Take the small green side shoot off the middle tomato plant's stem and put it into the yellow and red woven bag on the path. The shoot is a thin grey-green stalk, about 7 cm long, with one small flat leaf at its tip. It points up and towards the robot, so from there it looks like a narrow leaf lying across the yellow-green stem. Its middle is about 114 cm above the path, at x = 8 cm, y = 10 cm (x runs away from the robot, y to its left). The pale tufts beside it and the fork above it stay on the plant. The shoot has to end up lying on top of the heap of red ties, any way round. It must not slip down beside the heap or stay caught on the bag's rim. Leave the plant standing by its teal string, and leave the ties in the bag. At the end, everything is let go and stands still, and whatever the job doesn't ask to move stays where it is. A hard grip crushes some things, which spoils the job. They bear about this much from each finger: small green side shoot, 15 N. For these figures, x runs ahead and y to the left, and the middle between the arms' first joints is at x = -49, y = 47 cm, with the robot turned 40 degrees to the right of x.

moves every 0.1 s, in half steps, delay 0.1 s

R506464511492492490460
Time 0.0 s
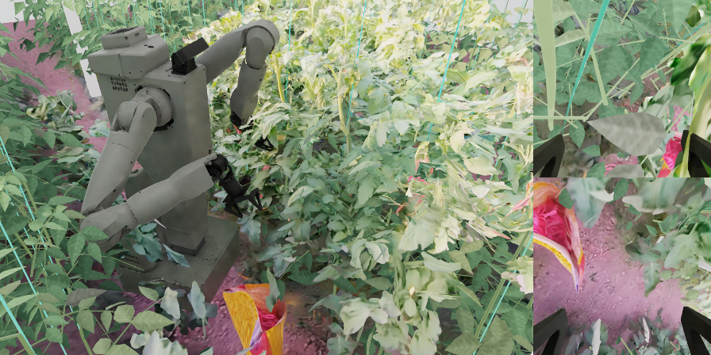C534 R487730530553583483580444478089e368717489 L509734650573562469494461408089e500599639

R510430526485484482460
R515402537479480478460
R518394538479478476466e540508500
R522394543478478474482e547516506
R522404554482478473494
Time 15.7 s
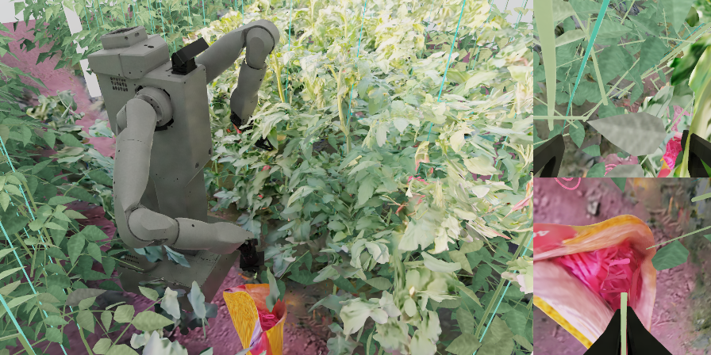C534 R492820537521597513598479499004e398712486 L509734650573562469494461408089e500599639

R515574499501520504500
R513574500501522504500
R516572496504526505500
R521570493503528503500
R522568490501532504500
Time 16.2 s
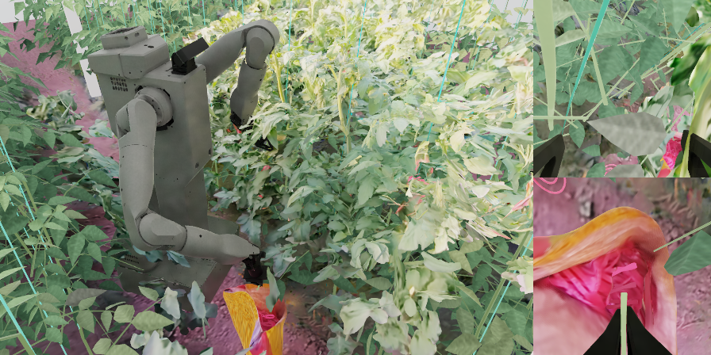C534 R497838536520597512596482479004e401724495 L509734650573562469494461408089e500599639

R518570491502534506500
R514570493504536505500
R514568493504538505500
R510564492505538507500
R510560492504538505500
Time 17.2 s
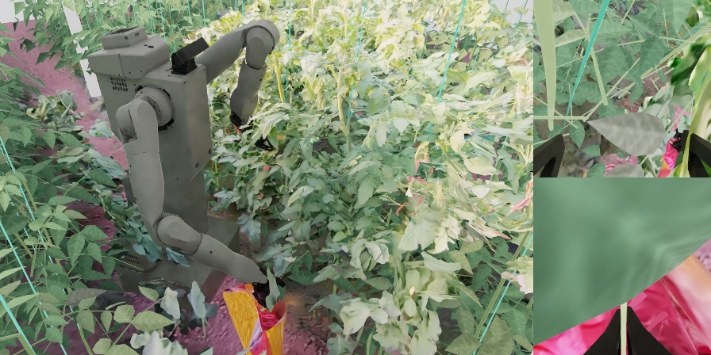C534 R505866527520598505563492423004e409744520 L509734650573562469494461408089e500599639

R503524501503518501500
R505522496503522501500
R502524487501524502500
R497518499501514504500
R496516499501512504500
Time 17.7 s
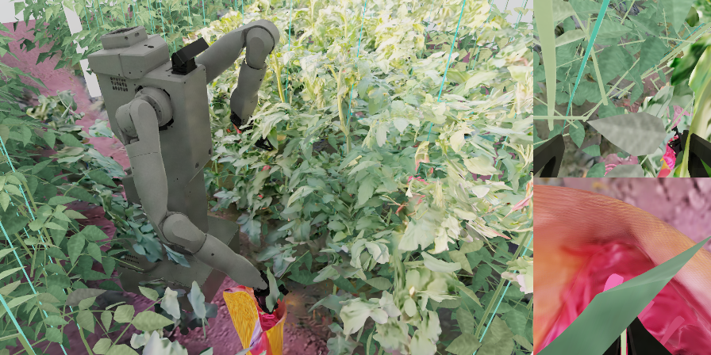C534 R505872526519598504548494412004e413748529 L509734650573562469494461408089e500599639

R502512499501514502500
R503514497501514502500
R501516497501514502500
R501514497501514502500
R504508499500510500500
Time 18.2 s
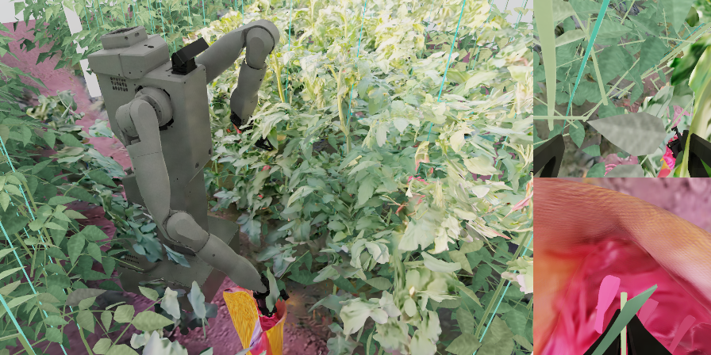C534 R505876525518598503537496407004e415749533 L509734650573562469494461408089e500599639

R503504501
hold
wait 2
R500500494
R503500490
R502500493500500500516
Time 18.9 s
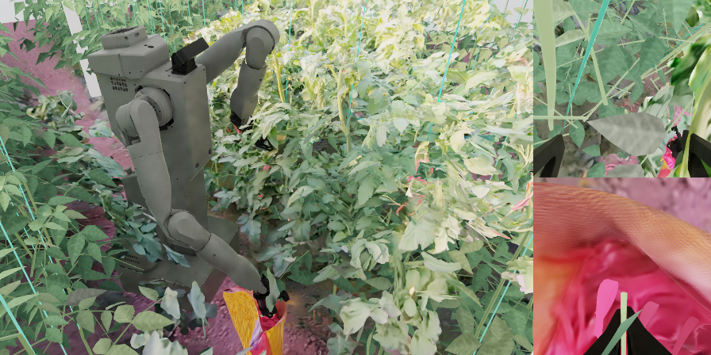C534 R505878525518598502534496406005e416749535 L509734650573562469494461408089e500599639

R505498496500500500516
R505498502500500500510
R505498502
R505498502
R504498501
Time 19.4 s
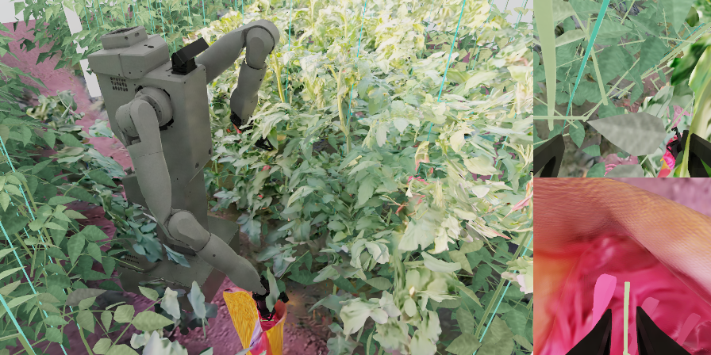C534 R504878525517598502533496406019e416749535 L509734650573562469494461408089e500599639

R501482504497484499500
R501466508497468497500
R502456510497462497500
R497456492494464496500
R495454491494464496500
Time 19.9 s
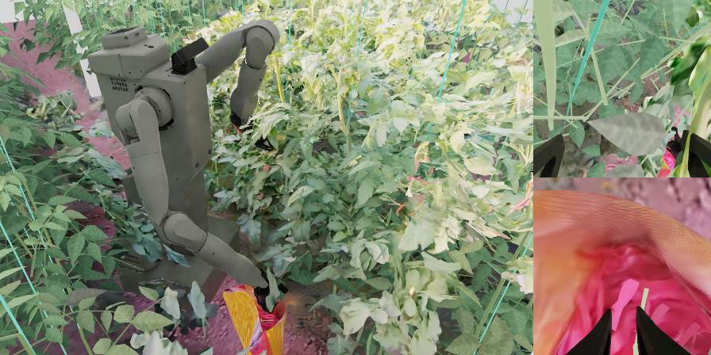C534 R504871529518598505555495417019e412747527 L509734650573562469494461408089e500599639

R495452498494464496500
R497450503496462495500
R498448507496462495500
R495444504496462495500
R494440502495464493500
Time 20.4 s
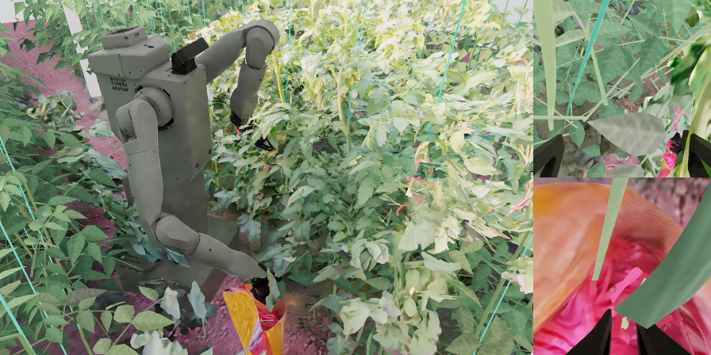C534 R502861532518598508577490437019e407741515 L509734650573562469494461408089e500599639

R492436503495464493500e475466449
R488436502494462496500
R482434509496462495500
R484428508496462495500
R482416504495464493500
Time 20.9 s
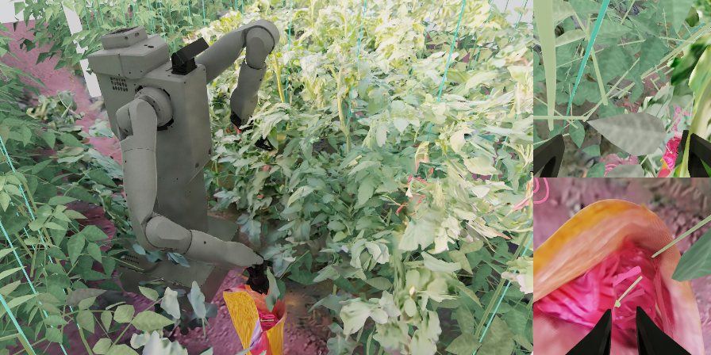C534 R498847536519598511593485467019e402732502 L509734650573562469494461408089e500599639

R480406503495464493500
R475398503496466495500
R473394501496468495500
R480410499498478494500e465456462
R486428497499486496500e469468473
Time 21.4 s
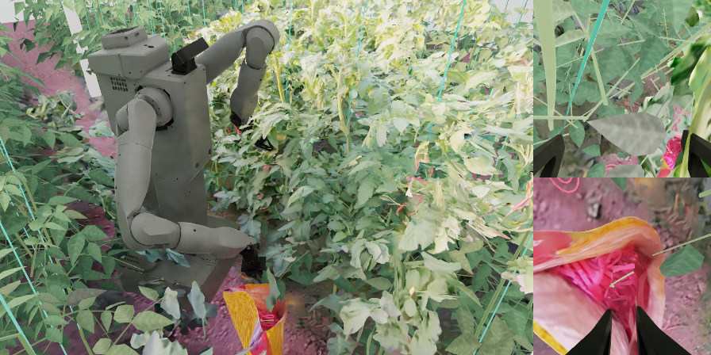C534 R492821538520597514598480499019e396718489 L509734650573562469494461408089e500599639

R489466493499494498500
R485494501
R492502507
R496502506
R496502506
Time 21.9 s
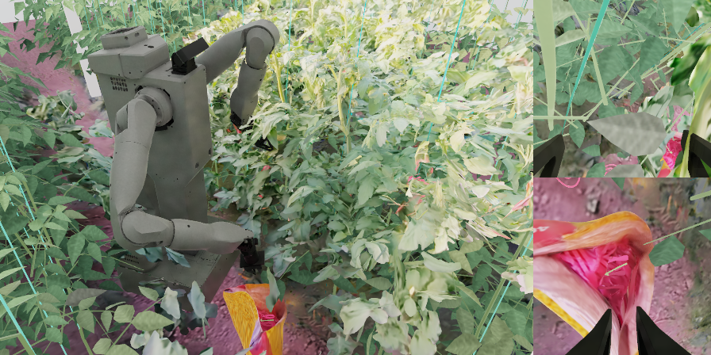C534 R492816536521597513598479501019e393715486 L509734650573562469494461408089e500599639

R497502503
R497500503
hold
hold
hold
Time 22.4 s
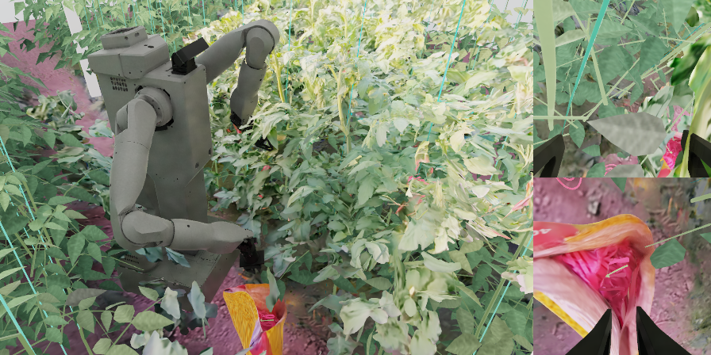C534 R492816537521597514598479501019e393715486 L509734650573562469494461408089e500599639

hold
hold
hold
hold
hold
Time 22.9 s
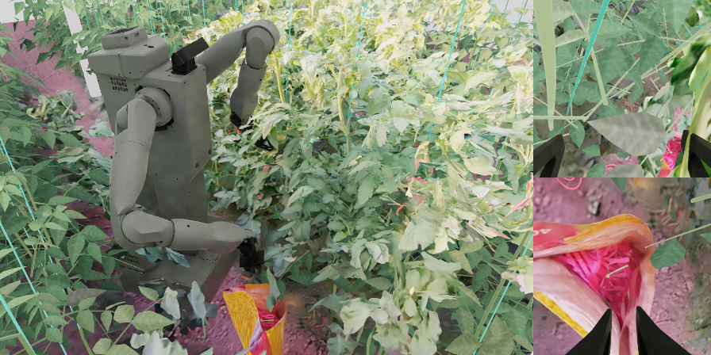C534 R491816537521597514598479501019e393715486 L509734650573562469494461408089e500599639

hold
hold
hold
hold
hold
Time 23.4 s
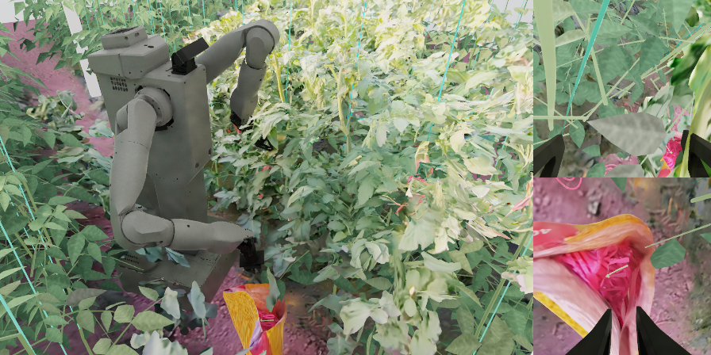C534 R491816537521597514598479501019e393715486 L509734650573562469494461408089e500599639

hold
hold
hold
hold
hold
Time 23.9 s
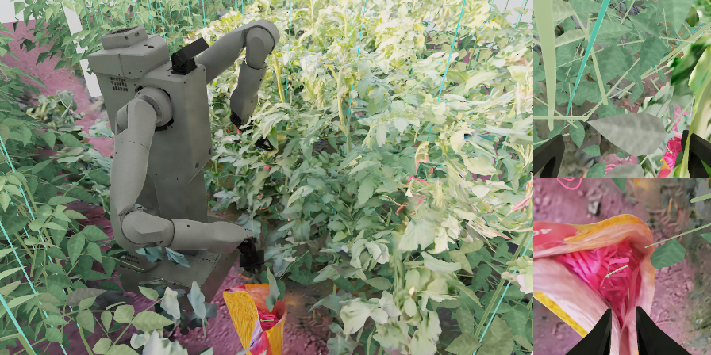C534 R491816537521597514598479501019e393715486 L509734650573562469494461408089e500599639

done
